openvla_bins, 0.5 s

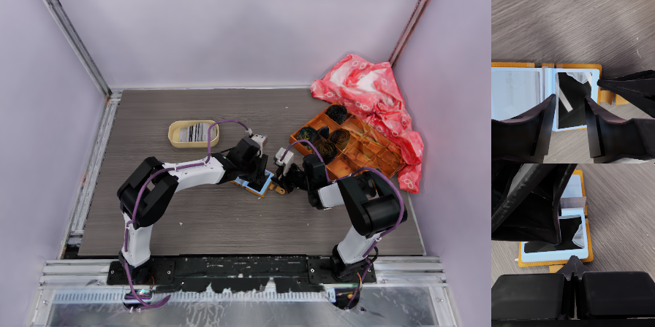R 99 52 1054, -75 -21 62, 54 -74 41, 0. L 41 40 1053, 47 -2 88, 85 28 -44, 41. Camera 966, -2 -49 -87

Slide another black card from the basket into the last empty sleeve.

128 128 128 128 128 128 0 127 123 121 127 128 128 121
